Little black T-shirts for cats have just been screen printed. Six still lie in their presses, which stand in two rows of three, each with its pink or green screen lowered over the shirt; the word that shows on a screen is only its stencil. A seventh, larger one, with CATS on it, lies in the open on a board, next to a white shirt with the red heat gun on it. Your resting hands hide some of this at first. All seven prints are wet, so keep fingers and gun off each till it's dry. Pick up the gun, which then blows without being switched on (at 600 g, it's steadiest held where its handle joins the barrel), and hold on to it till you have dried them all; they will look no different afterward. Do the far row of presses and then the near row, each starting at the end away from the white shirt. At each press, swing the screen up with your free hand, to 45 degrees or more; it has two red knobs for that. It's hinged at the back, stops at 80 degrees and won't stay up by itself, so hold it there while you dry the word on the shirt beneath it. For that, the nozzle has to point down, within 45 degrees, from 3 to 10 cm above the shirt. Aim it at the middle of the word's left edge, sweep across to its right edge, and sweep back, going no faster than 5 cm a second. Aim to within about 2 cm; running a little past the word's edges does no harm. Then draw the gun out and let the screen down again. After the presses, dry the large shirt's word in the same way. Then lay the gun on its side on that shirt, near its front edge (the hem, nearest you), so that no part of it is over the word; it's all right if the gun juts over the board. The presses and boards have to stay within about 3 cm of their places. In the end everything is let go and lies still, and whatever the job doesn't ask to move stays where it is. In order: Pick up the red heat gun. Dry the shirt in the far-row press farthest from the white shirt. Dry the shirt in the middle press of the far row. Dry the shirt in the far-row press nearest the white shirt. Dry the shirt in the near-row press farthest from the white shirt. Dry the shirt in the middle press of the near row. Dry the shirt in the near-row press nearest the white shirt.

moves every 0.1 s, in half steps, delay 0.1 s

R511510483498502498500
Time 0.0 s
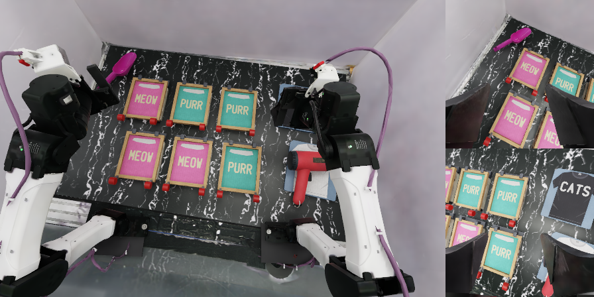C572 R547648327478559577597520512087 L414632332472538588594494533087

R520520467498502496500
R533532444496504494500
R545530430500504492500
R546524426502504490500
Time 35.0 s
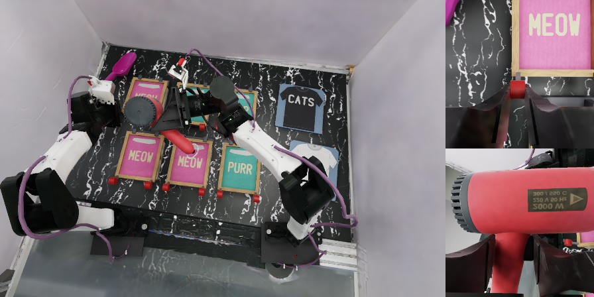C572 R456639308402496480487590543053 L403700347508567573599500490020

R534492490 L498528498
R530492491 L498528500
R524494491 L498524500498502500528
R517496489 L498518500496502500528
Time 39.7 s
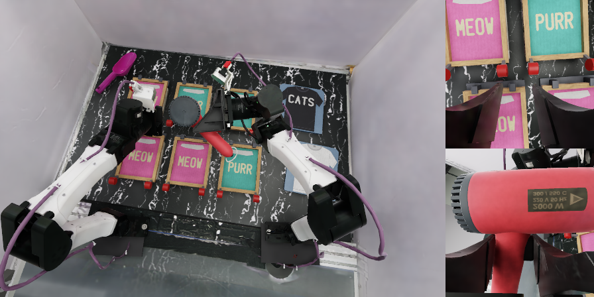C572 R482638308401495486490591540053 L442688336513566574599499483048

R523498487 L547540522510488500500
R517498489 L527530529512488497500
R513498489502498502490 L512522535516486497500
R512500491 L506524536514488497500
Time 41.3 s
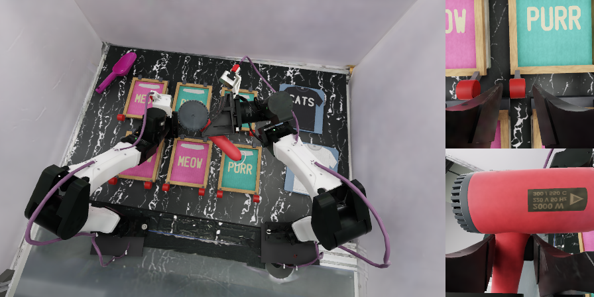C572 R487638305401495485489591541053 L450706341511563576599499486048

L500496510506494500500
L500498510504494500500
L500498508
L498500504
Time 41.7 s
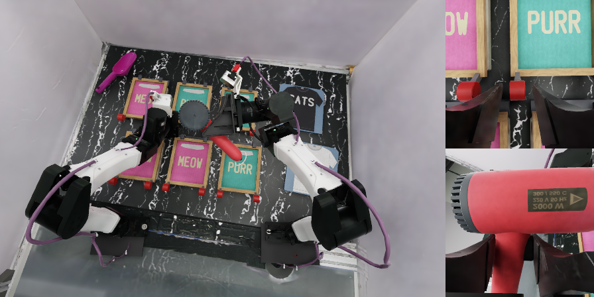C572 R487638305401495485489590541053 L450705341510562578599500488048

L500496504
L502494504
L502496502
L502496502
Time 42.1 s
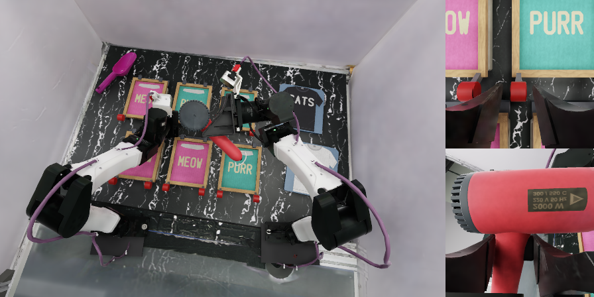C572 R487638305401495485489590541053 L450706342508562578599500489048

L502496502
L502496502
L502496502
L502496502
L502496502
L502496502502500500469
L502496502502500500469
L502496502502500500478
L500496502
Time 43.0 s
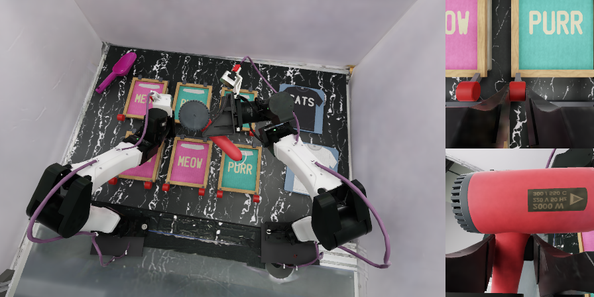C572 R487638305401495485489590541053 L450706342509562578599500489020

L500496502
L500496502
R502504496498500500490 L500478504
R506508492 L500460504500500500500
R508512490 L501432514
R508510492498500500490 L501408522498500500500
R508506492 L501388528
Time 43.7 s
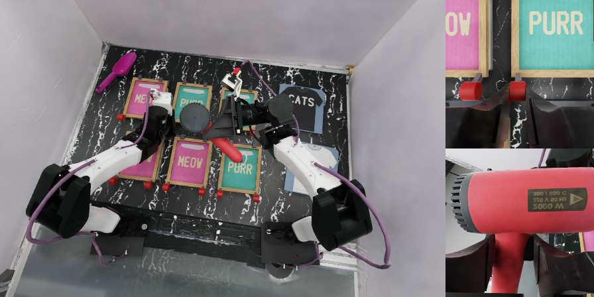C572 R488640304401495486490592538053 L450703342507564576599501490020

R506500494 L503404524
R504504496 L506406534504502496500
R502508498 L506412540
R500514500 L506410546
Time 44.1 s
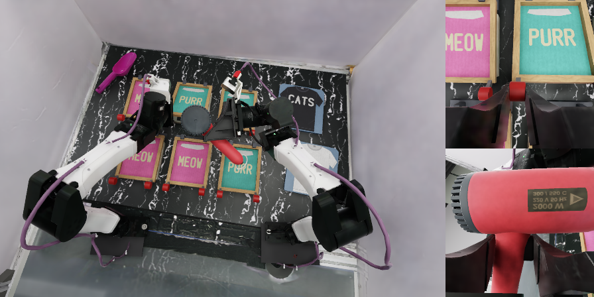C572 R488642304401495486490592538053 L451689347506563577600501491020

R500514502 L505440530494504498500
R492520510 L503456528490504498500
R485528519504502502490 L504458532488504499500
R479538527 L504442550490504498500
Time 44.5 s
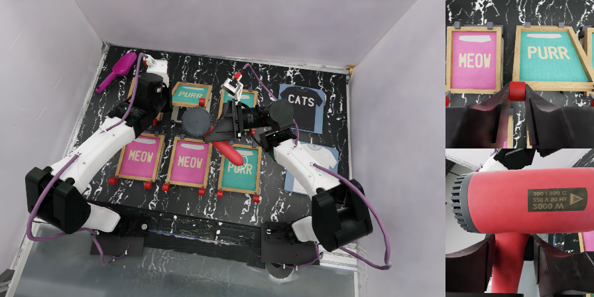C572 R488642303401495486489591539053 L452679355506562578600501491020

R479540527 L504454540492504498500
R470548538502504502490 L504462542492504498500
R460546540504506504490 L504466546492504498500
R450548546508506506490 L507456564492504498500
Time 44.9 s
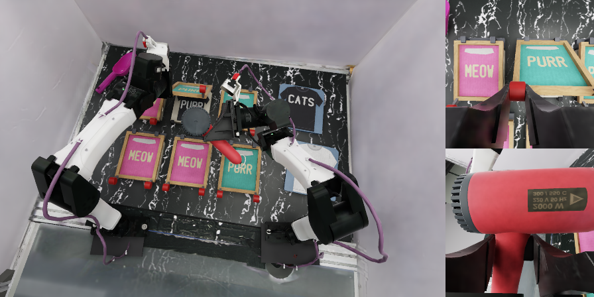C572 R487647305401495486490592539053 L453671363506564577600502491020

R456534542508508506490 L504466550494504498500
R448532551512510507490 L504476540494504498500
R443528557517510511490 L502484532492504498500
R443522555519510511490 L503484530494504498500
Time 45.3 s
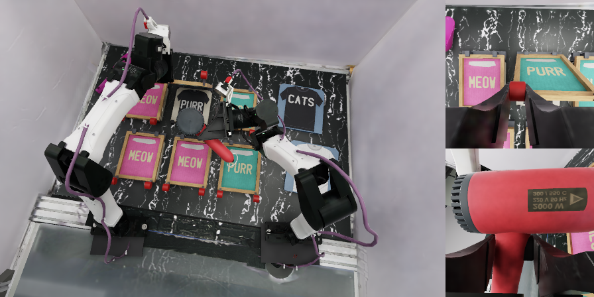C572 R482654309401495487490592537053 L454666373506565576600502491020

R442528553517510511490 L501490520496504498500
R450526544514510509490 L498496500496504498500
R452518542518508509490 L498498494496504498500
R454514540519508511490 L500498494496504496500
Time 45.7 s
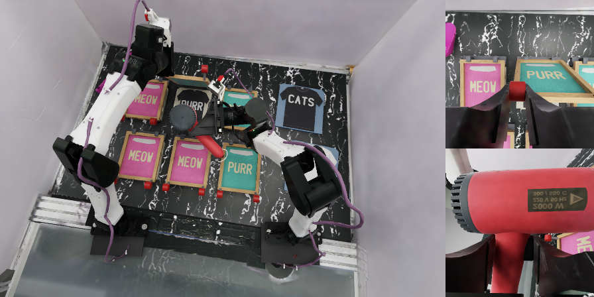C572 R476660314401493489489591539053 L454665376506565575600502491020

R465506532516506509490 L498498494496504496500
R469504528516506509490 L498498496496504496500
R473502523514504509490 L500498496
R471502523516504509490
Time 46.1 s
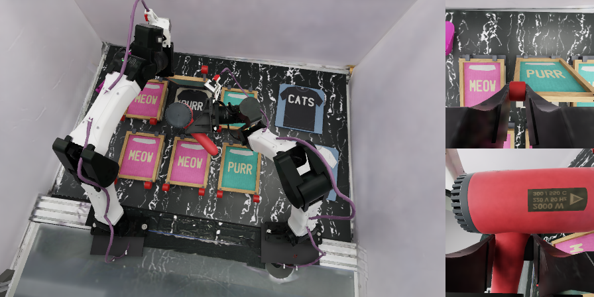C572 R472662317401492491489591541053 L454665376507567574599501490020

R469504524516504509490
R471504523514504507490 L500496504
R471504523514504509490 L500494504
R473502521514504509490 L500494504
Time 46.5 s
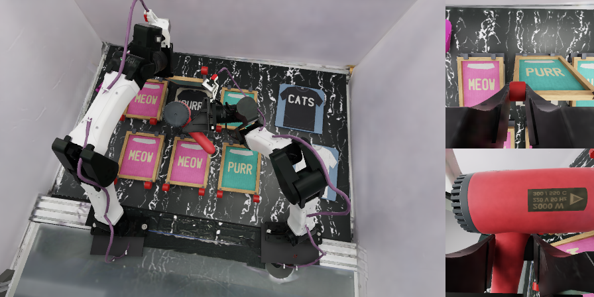C572 R470664319401492491488590542053 L454665375508568573599500489020

R477500519514504507490 L500496504
R481498515512504507490 L500496504
R483494513512504507490 L500496504
R483494513512504507490 L500496504
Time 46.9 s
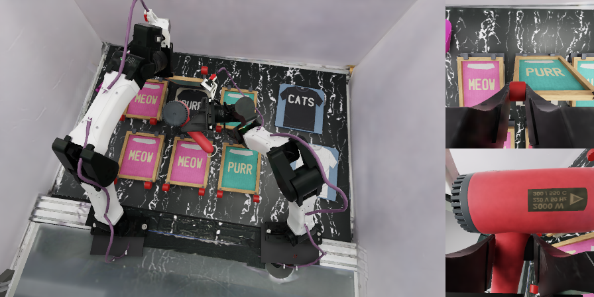C572 R469665319401491491488590543053 L454665375508568573599500489020

R483494513512502507490 L500496504
R485494513512502507490 L500496504
R487494511512502505490 L500496504
R492496506508502504490 L500496504
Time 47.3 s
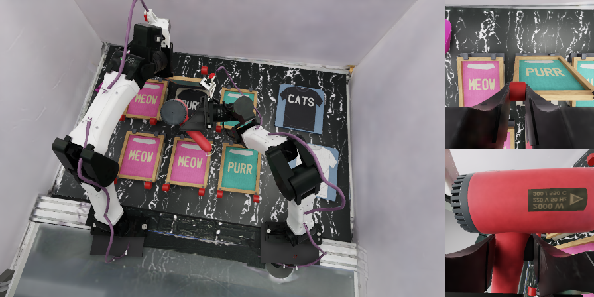C572 R468664321401490491487588545053 L454665375508568573599500489020

R498496504506502502490 L500496504
R498496502 L500496504
L500496502
L500496502
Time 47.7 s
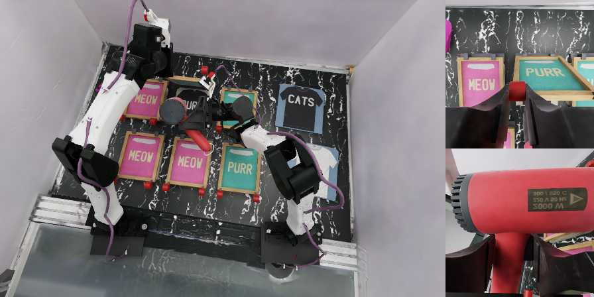C572 R467664321401488492486586548053 L454665375508568573599500489020

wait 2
R506502504496500498490 L500500500
R512502507494500498490 L500502500
R518502509492500498490
R523502511490500496490
R527502513490498496490
R531504515490498496490
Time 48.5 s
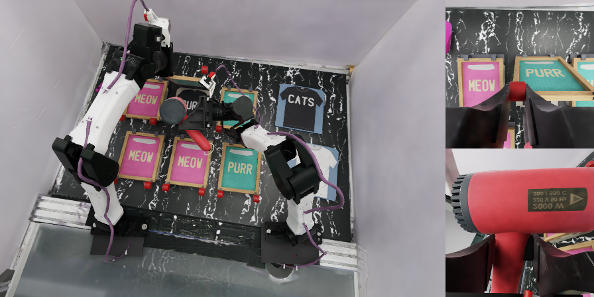C572 R467664322401488493486587548053 L454665376508567574599500489020

R533504512488498497490
R532504508488496495490
R530506507490494494490 L500504496
R530506505490494494490 L500504494
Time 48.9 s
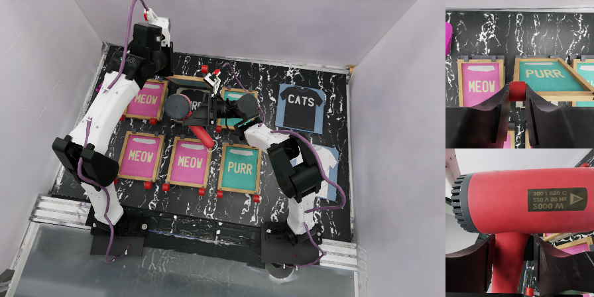C572 R471663324401489495488588546053 L454665376508566574599500489020

R532506504488494495490 L500506492
R532506504488494495490 L499506488494500502500
R532506504488494495490 L499506488494500502500
R532506504488494495490 L497506488494500502500
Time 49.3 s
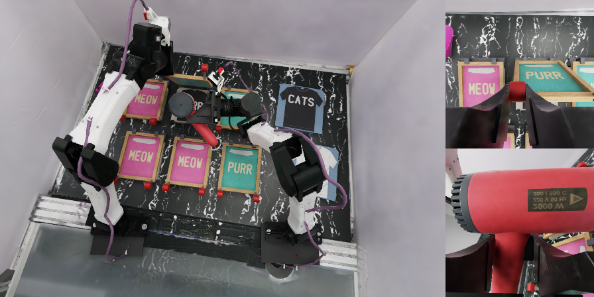C572 R474664326401489495488589543053 L454664377509565575599500489020

R532506504488494495490 L499506488494500500500
R532506504488494495490 L499506488494500500500
R532506504490494494490 L499506488494500500500
R532506504490496494490 L498506490494500502500
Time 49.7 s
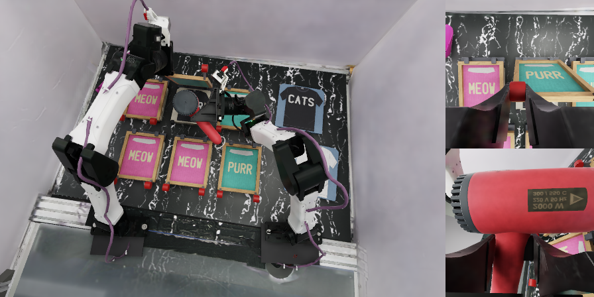C572 R477664327401490496489591541053 L454665377509565575599500489020

R532506504488496495490 L498506492
R532506502488496495490 L498504496
R534506502488494495490
R534504502488494495490
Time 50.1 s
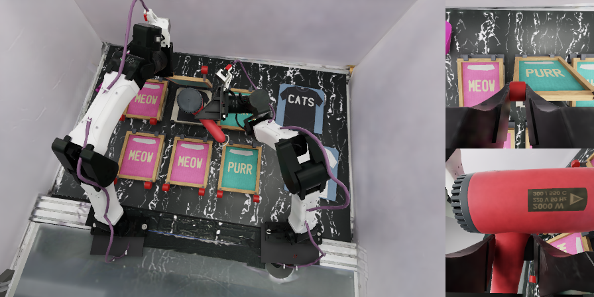C572 R480664329400491497490592539053 L454665376509567574599500489020

R534506500486494495490
R532506502486494495490
R526506499488494497490
R526506499488496495490 L500500504
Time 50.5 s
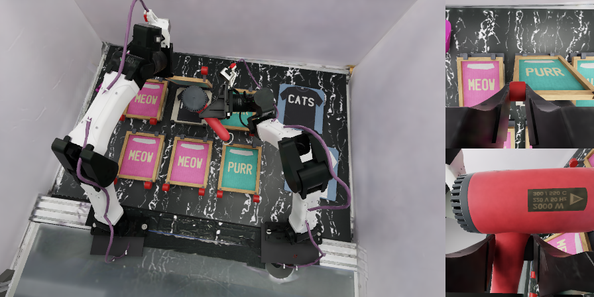C572 R483664330400491497491593537053 L454665375509568573599500489020

R526508499488496495490 L500500506
R524510499488496495490 L500500506
R526508501486496495490 L500498506
R528508501486496495490 L502498506
